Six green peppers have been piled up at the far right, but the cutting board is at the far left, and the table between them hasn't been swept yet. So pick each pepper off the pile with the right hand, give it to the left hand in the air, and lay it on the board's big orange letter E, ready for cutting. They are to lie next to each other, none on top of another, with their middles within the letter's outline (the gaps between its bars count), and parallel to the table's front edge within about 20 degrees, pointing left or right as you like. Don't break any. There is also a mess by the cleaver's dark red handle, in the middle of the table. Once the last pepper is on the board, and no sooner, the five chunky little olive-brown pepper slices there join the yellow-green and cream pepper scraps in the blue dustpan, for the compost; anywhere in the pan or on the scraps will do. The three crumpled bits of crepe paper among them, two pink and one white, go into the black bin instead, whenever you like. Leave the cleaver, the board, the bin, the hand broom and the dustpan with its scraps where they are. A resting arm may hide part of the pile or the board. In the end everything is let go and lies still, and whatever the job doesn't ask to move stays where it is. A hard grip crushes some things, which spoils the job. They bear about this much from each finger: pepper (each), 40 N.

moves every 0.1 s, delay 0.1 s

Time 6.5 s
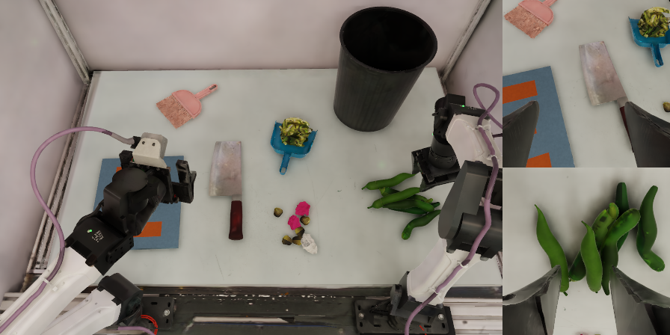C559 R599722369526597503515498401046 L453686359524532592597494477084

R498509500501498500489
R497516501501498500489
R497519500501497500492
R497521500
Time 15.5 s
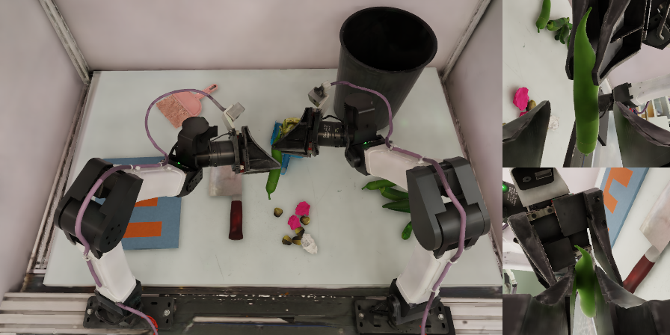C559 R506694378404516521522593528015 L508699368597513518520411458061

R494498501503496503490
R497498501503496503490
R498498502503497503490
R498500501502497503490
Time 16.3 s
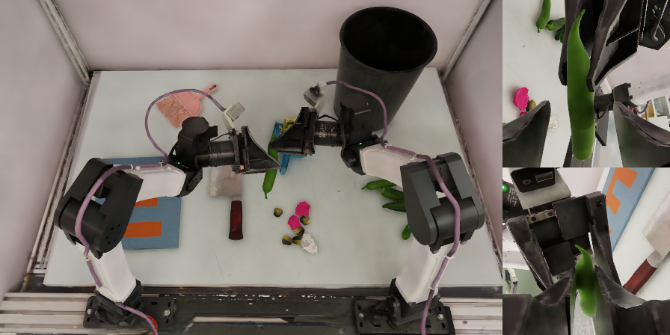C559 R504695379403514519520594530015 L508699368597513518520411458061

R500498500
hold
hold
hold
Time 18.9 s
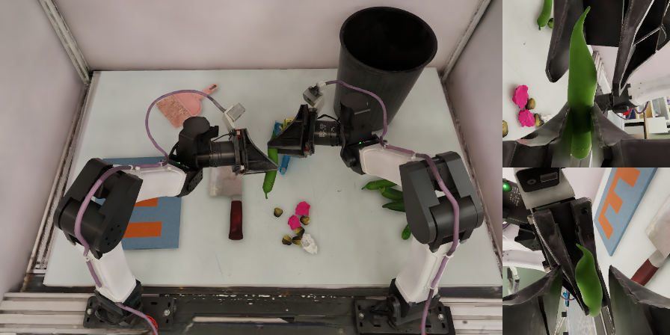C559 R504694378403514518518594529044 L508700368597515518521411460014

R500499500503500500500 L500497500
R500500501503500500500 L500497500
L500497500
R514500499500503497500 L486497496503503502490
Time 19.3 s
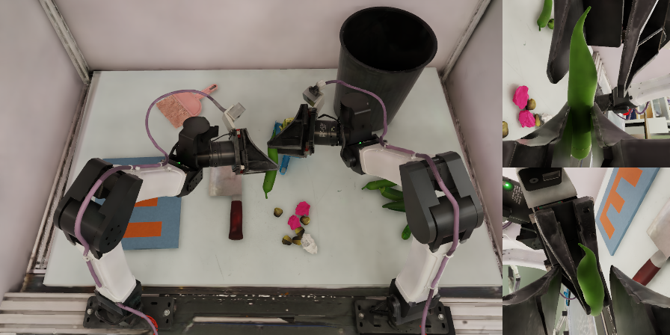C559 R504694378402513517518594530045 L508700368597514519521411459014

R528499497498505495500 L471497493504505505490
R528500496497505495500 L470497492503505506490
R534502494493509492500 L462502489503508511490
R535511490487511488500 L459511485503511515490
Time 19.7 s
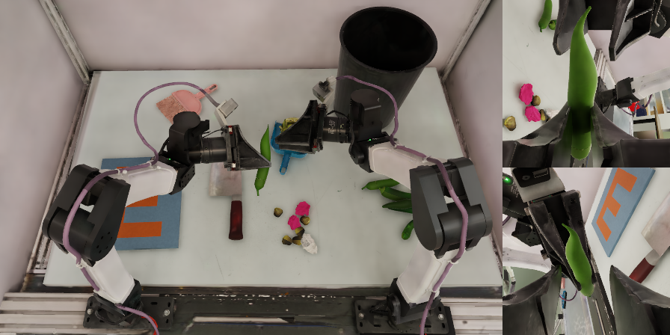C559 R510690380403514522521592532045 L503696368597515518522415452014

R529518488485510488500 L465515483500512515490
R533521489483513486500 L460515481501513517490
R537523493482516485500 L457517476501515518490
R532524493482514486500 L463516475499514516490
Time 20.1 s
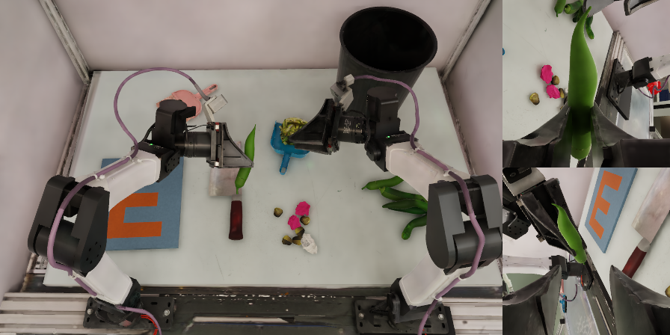C559 R518689378407523529531592524045 L493696368596527513529424442014

R535523494482515485500 L458516472499514516490
R537522494482515485500 L456517466499516517490
R533518495485513486500 L462514469498514514490
R536515496486515486500 L458515470499514515490
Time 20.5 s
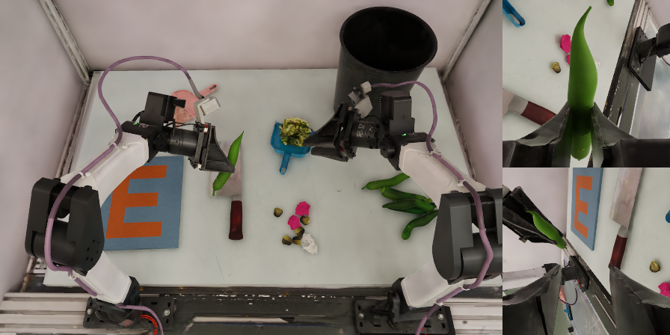C559 R529693378417540539545589505045 L480697365591542505534436431014

R537515496485515485500 L456521468498514517490
R532515495486513487500 L461520471496512516490
R536516496486514486500 L458521471497512517490
R538518495485515485500 L456522469497513518490
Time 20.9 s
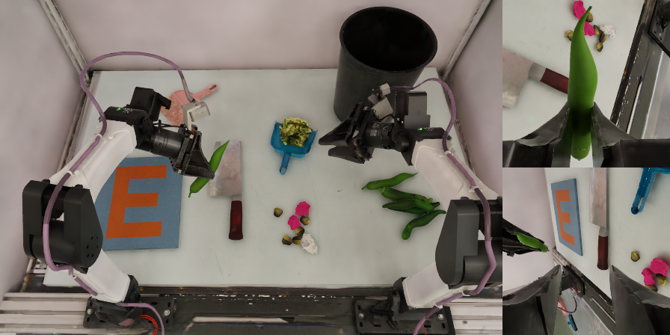C559 R537695379425550544553585493045 L471699361585553501534447423014

R533516494486513486500 L462519472496511515490
R536515495486514485500 L459518472497511516490
R537517494485515485500 L457517471498512517490
R533516493486513487500 L463514473497510515490
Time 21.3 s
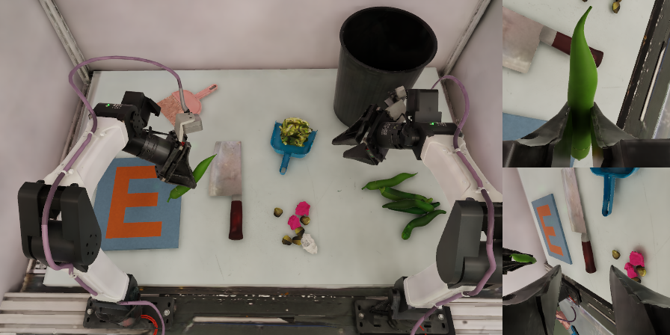C559 R547698380439563548561576476045 L459704357574567496533459415014

R537518494485514486500 L460513472498511516490
R538520494484515485500 L458512470500512517490
R533519494485513487500 L463510471498510514490
R536523494483515486500 L460514468498511515490
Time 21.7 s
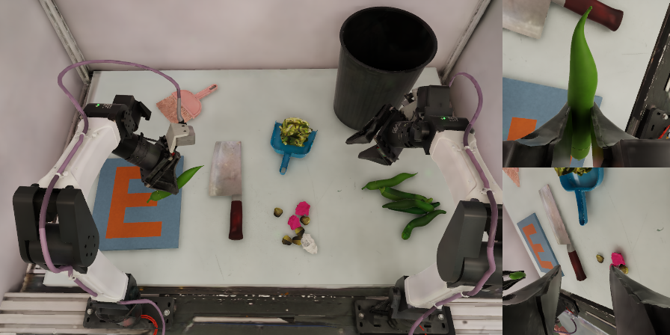C559 R557699381453573550565567463045 L448706356562578497530473409014

R538528494481516486500 L459519466497512517490
R533527493482514488500 L465520466495510514490
R536527494481516487500 L462521467497510516490
R538527492481517486500 L461523467498511516490
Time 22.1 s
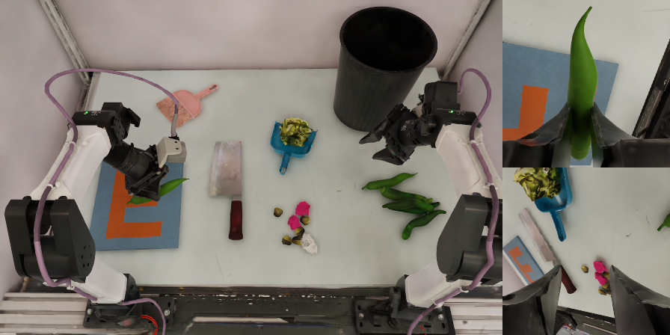C559 R565702382466581548567557452045 L439710353551586498525483405014

R533524493482516488500 L466521470497509514490
R536526492482517487500 L466526473499510515490
R538528491481518487500 L465530477500511516490
R533526490483516488500 L470529477499510514490
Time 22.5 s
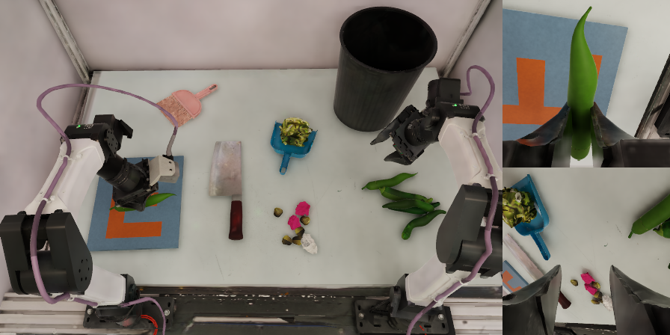C559 R573706383481588544565545439045 L430715348538593499518491402014

R536528490482517487500 L472534480500510515490
R537529489481518486500 L476538484502511516490
R533525490483516488500 L481536484500509514490
R533528489482517487500 L487524486498506510490
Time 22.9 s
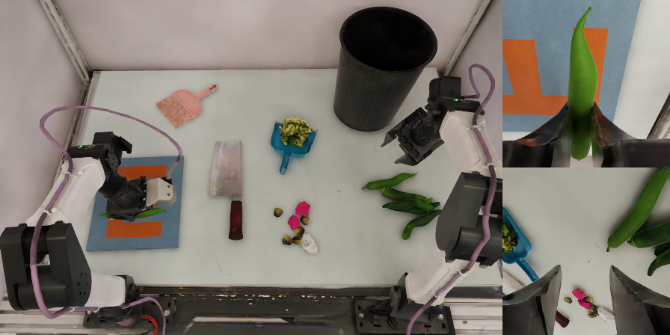C559 R581711384495593537560532427045 L422724345524597502508500400014

R531528486482517488500 L492512491497503505490
R530528486483516487500 L497507490495501502490
R524523486485513490500 L500508484493501501490
R521522484486512491500 L501508481492500500490
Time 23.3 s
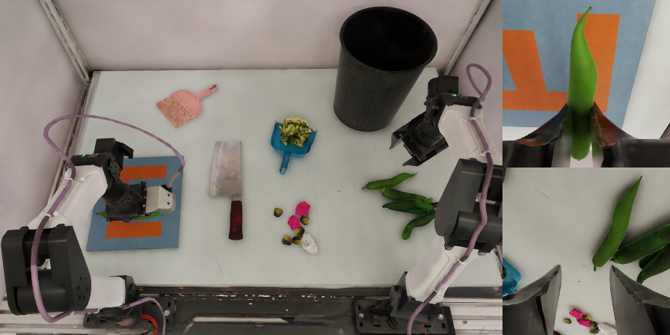C559 R588717385507596528553520418045 L419727346518598506505506400014

R518519485487511492500 L501508481491500500490
R517520485488511492500 L501507482491500500490
R516520485488510492500 L501505486493500500490
R515519485488509492500 L501504488494500500490
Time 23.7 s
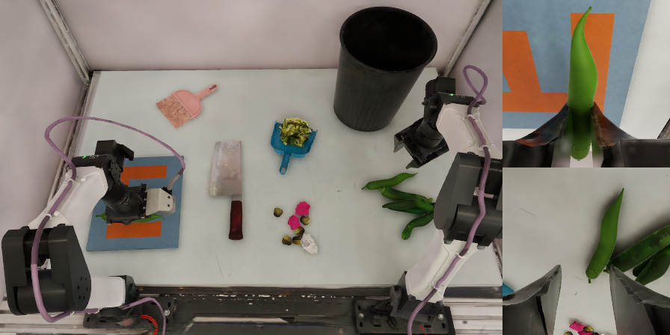C559 R591720385514596523548514413045 L419728345517598504504504400014

R514518485488509493500 L501504491495500500490
R513518486488508493500 L501502495497500500490
R513516485489508493500 L501502498
R511513484489506494500
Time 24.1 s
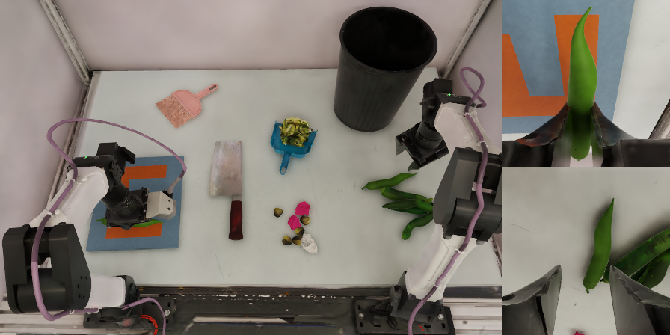C559 R594723385519596518544508410045 L420729342517599499504499400014

R509511484490505495500
R508510484491504496500
R507510484491504496500
R507510484491504497500
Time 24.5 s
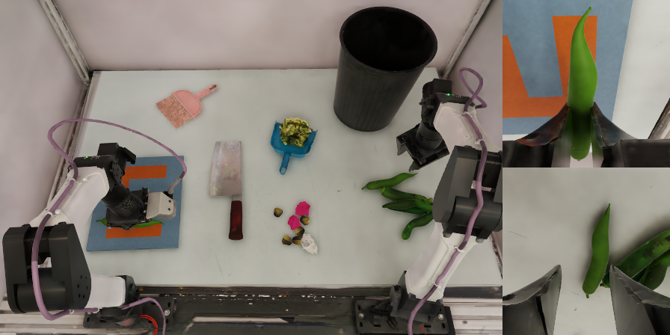C559 R594723385521596518542507410045 L420729342517599499504499400014

R506510484491504497500
R505509485491503497500
R503506488493502498500
R502502493496501499500
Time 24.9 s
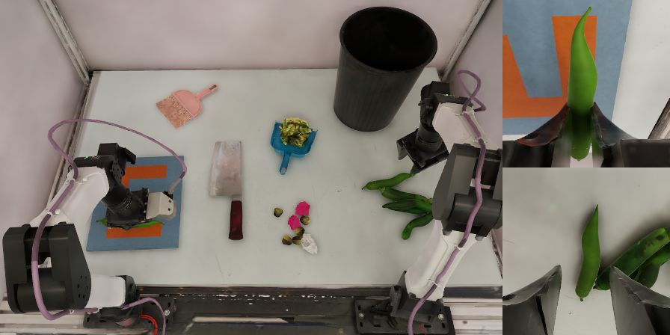C559 R596726382524597510540500408045 L420729342517598499504499400014

R501499497
R500498501
R500498502
R500499502
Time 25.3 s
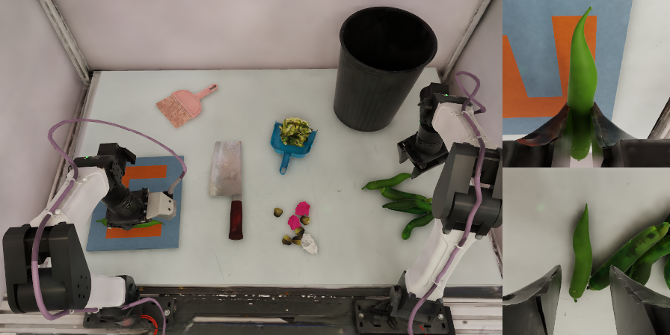C559 R596726381524597508539498408045 L420729342517598499504498400014

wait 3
R499512501 L499506501500498499490
R498521502 L499512502
R498524502 L499513502500497499490
R497529501 L499512504501497500490
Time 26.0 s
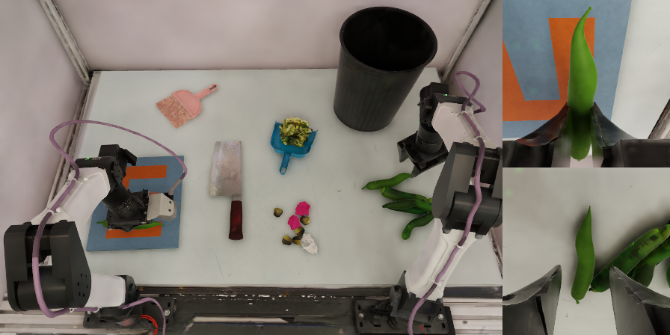C559 R596727382524597509539499408045 L420731341517598498504497400014

R498527501 L499509506502497500490
R498524502 L499509506503498500490
R499522502 L498508505
R499519501 L498507504
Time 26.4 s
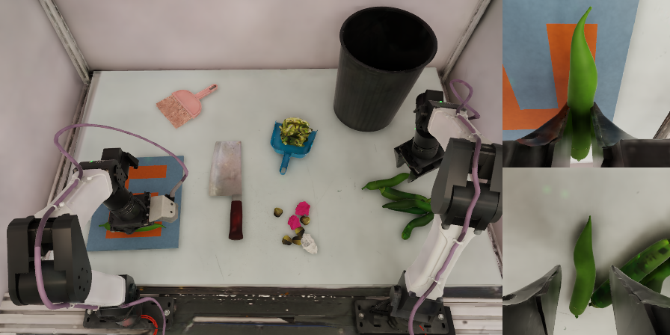C559 R596733382524597508539498408045 L420734341517598498506497400014

R498518501 L498505505
R498517500 L498505505502498500490
R498517500 L498505504
R498517499 L498505504
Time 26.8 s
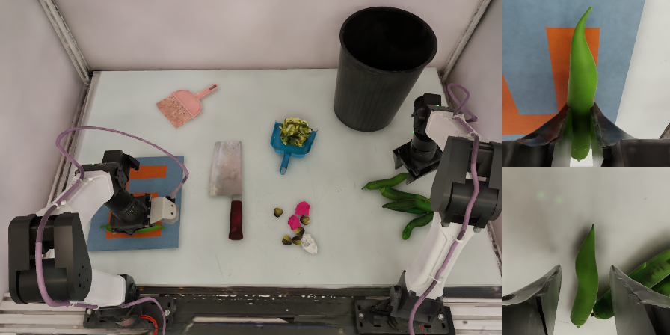C559 R596737383524597509539498408045 L420736341517599499506498400014

R498514498 L498503503
R498511498 L498502503
R498509498 L498500503
R498508498 L498500503
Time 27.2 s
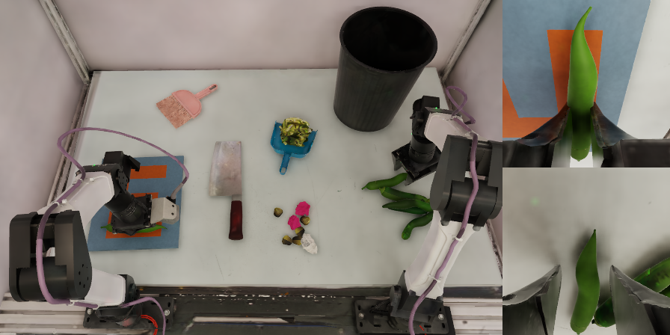C559 R596739383524597509539499408045 L420737342517599499507498400014

R498508497 L498500502
R498508497 L498500502
R498507497 L499500502
R498505499
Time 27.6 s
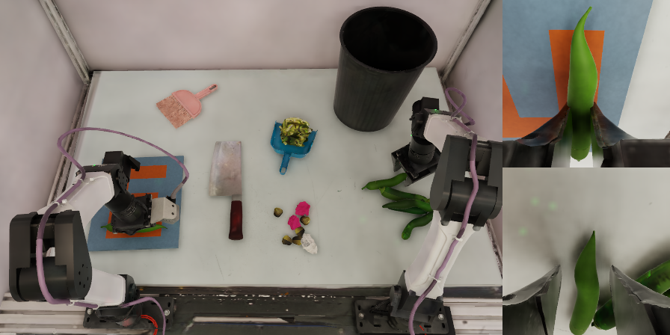C559 R596740382524597508539498408045 L420737342517599500507498400014

R499502500
hold
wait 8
R499501501501499500493 L500500500499500499516
R499501501501499500493 L500500500499500499516
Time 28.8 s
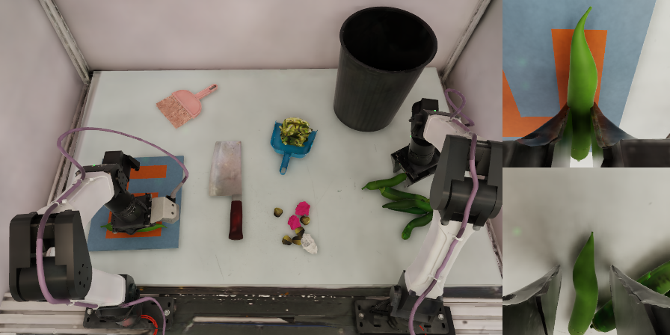C559 R596740382524597509539498408044 L420737342517599500507499400015

R499501500501499500486 L500499500500500499514
R500501499500499500486 L501498501
R499501499500500500486 L501498502
R499501499500500500486 L501498502
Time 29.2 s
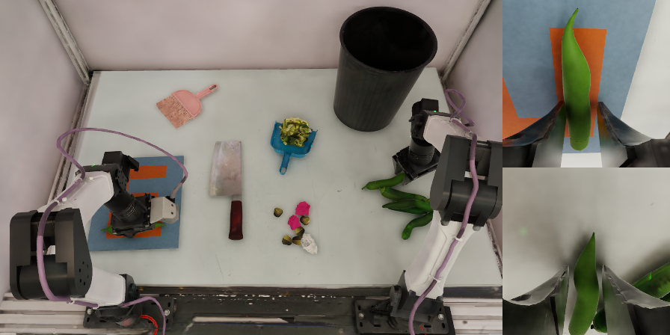C559 R596740382524597509540499408027 L419738342517599499508498400029

R499501500500500500486 L501498502
R499501500500500501486 L501498502
R498501500500500501489 L501498502
R498501501500500501490 L501498502
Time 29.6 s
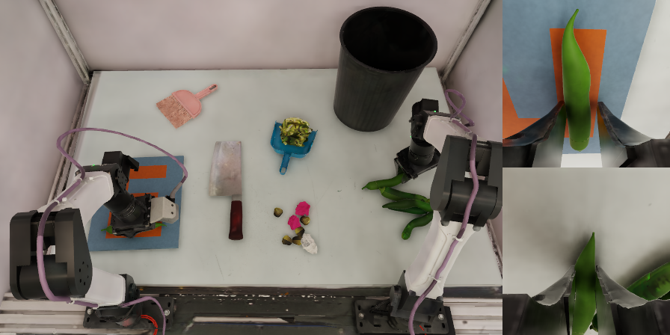C559 R596740382525596509540498408017 L419738342518598499508498400029

R498501501500500501493 L501498502
R498501501500500501493 L500498502
R498494500 L500493501
R498487500 L500487501
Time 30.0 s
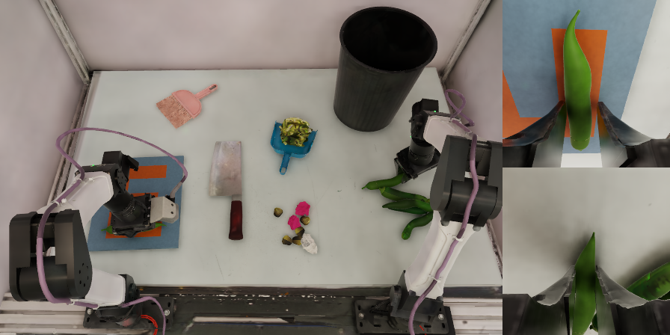C559 R596740382525596509540498408016 L420737342518598500508499400029

R498474500 L500476501
R498461501 L500468500
R499462502 L500476496
R500465503 L501487492496500500500
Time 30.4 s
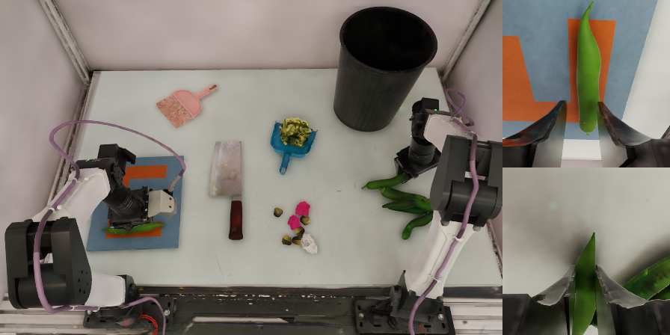C559 R596738382524597507539497408016 L419729345518598505508504400029

R500472501 L501498489494500500500
R500475500 L501501491495500500500
R500476502503500499490 L501500494496500500500
R500475504504499499490 L501500496
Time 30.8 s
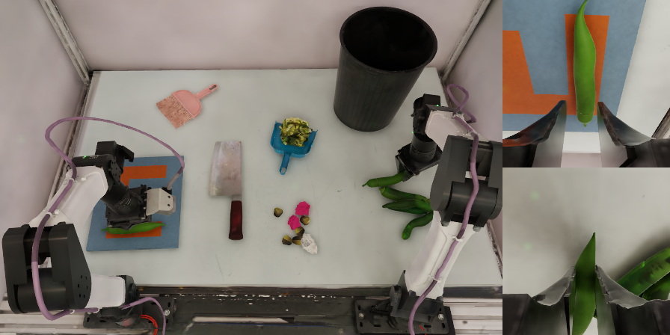C559 R596737381524597507539497408016 L419728344518598502508501400029

R501477505504500499490 L500500497
R501484504503499499490
R500494501
R499503498
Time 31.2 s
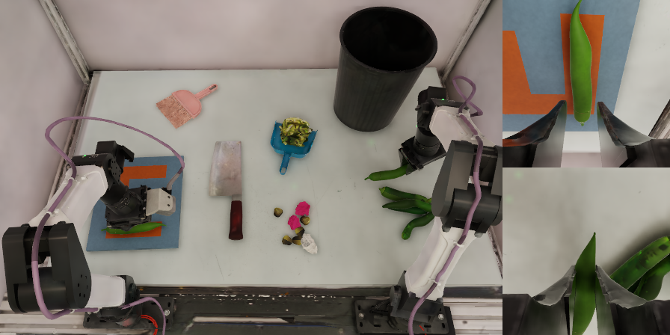C559 R596729383524596511539501408016 L419728343518598500508499400029

R499505498
R499505499
R500505500
R500505500
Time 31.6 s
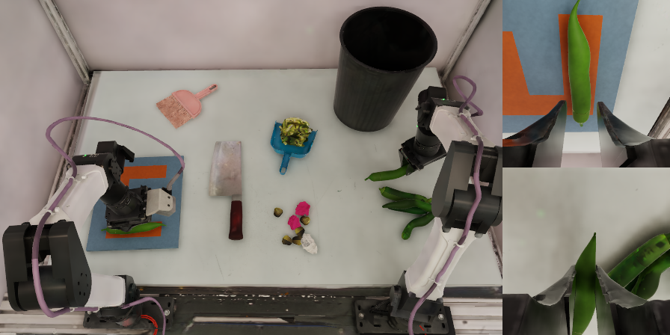C559 R596730382524597510540500408016 L419728343518598500508498400029

R500505500
R500505500
R500504500
R500504500
R500504500
R500503500
R501502500
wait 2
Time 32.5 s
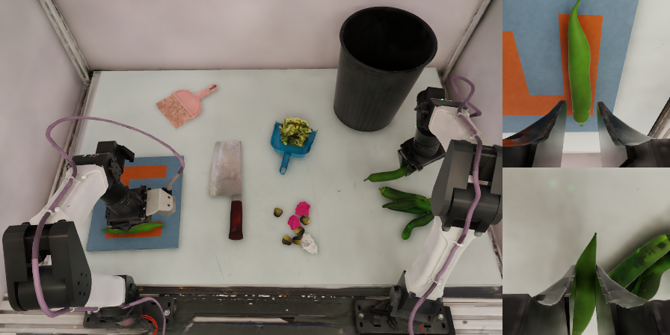C559 R596730382524597509540499408016 L419728343518598500508498400029

hold
hold
hold
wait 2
R496488498504495504490 L506487502497496495531
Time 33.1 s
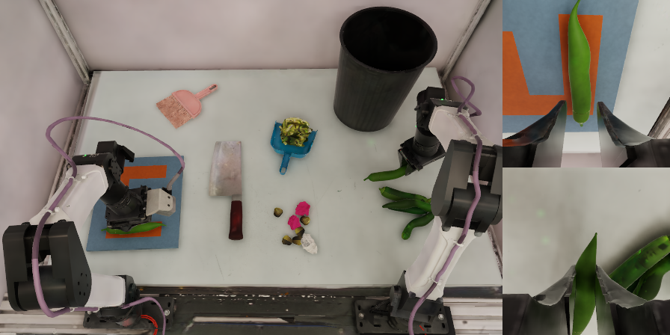C559 R596730382524597510540499408016 L419728343518598500508498400029

R491476498509490508490 L511474503494491489532
R482466498513485512490 L523466505491487482523
R475455500519483514490 L534466501488484478500
R470453502521482515490 L544472495484483475500
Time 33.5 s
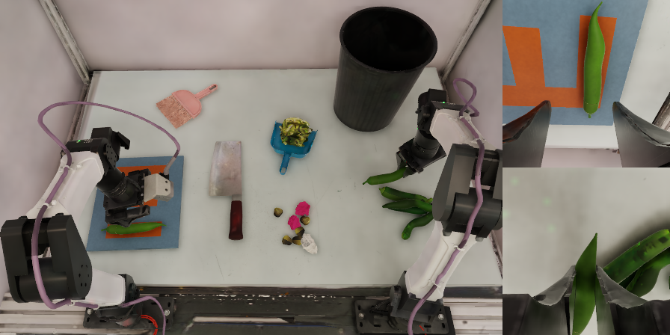C559 R592726381516597517550507413016 L422720348527596500515496401060

R465458501521481515490 L550476493483482474500
R461465501520480516490 L555478495483482473500
R458468501520479516490 L558479497483482473500
R468475503516485513490 L545484496487487479500
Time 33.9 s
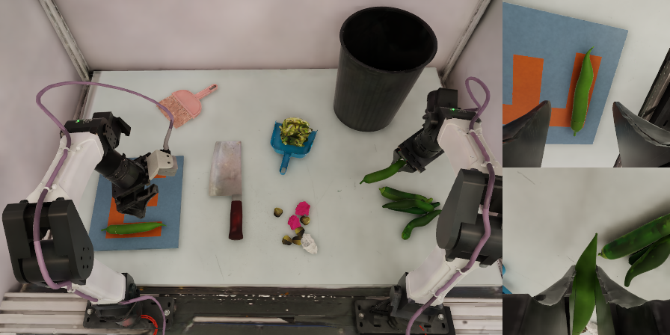C559 R584718378500594533560527425016 L434714350547588495528479406060

R465473504517484513490 L545484499487486479500
R461472504518483514490 L547484501487485478500
R455471501520480515490 L554482505487484475500
R451467500522479516490 L558482508486483473500
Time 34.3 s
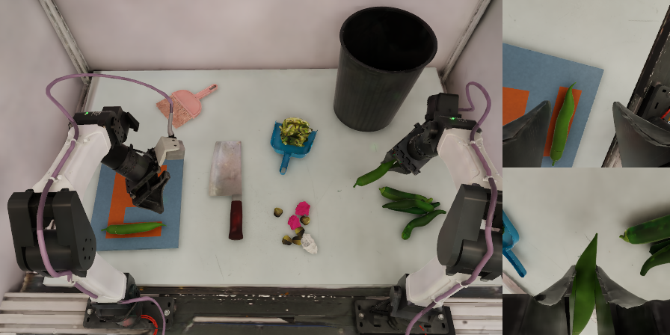C559 R576715378487590541565539435016 L443711350559580492534466412060

R450466501523478517490 L559481511487482472500
R449466502524478517490 L560481514488481472500
R462472504519483514490 L545484511491486478500
R461472503519483514490 L545486510491486478500
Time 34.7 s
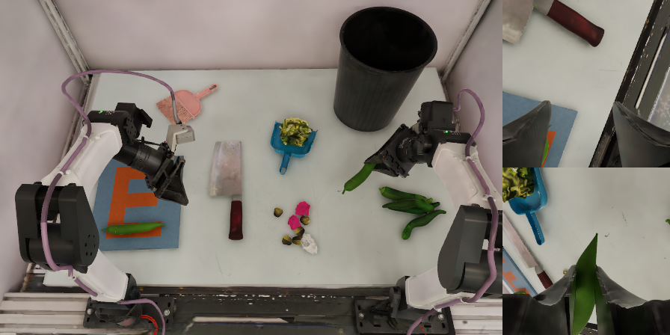C559 R564710376468581550569556454016 L457707353575566495539450423060

R460470503520483515490 L546486511490486477500
R453469501522480516490 L553486511489484474500
R449466500524478517490 L557482513490484472500
R448464502525478518490 L557477517492483471500
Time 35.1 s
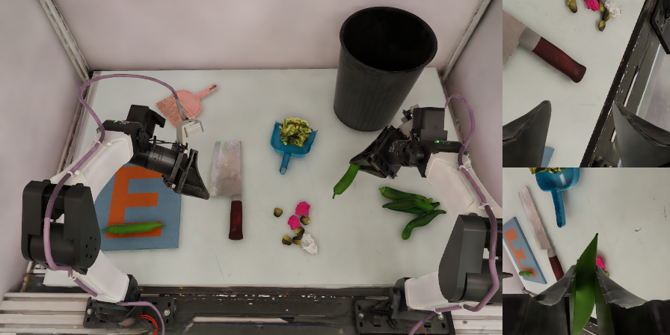C559 R553707375451569553567569473016 L471708355585552500541432439060

R449464502525478519490 L557471521494483470500
R449464502525478519490 L556469523494483470500
R449463502525478520490 L557468524495483470500
R448463502524478520490 L559468523495483469500
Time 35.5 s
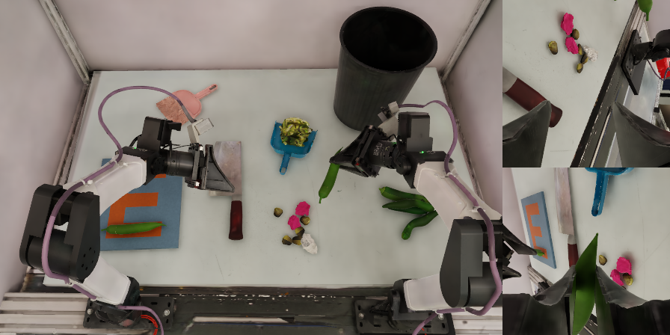C559 R539703375433552553560580498016 L484707360593536511537419454060

R449465503524477520490 L561471523494482468500
R462472502518483516490 L547477519495484474500
R467475502516484514490 L548479520497485477500
R469475501516485514490 L548476520499487480500
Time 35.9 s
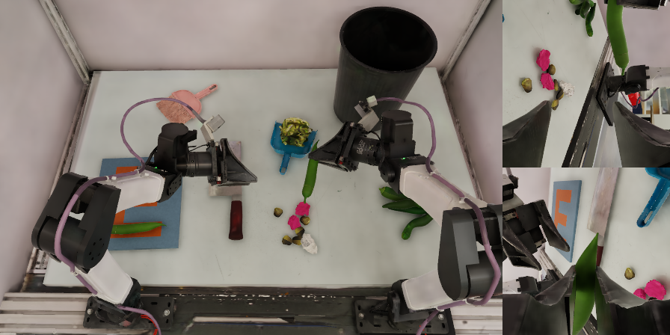C559 R528700376420535548548586518016 L498707363596521520527410466060

R468476500516484513490 L544473520503489483500
R462479500517482514490 L528473517505492487500
R463479499517481515490 L514472515507493490500
R468479499516484513490 L505475511508495492500
